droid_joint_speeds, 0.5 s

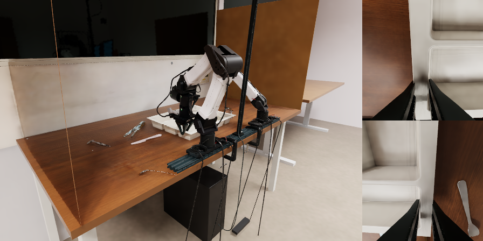R joints 13 137 119 -69 -5 -81, 461 -129 56, 1 11 -99, 100 6 2, 19. L joints -9 64 30 -48 0 -13, 171 221 45, 11 -3 -99, 8 -100 3, 19. Camera -530 913 428, 69 -66 -31, -69 -72 0

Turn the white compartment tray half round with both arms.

[0.00, 0.00, 0.00, -0.01, 0.00, 0.00, 0.82, 0.00, 0.00, 0.00, 0.01, 0.01, 0.00, 0.80]
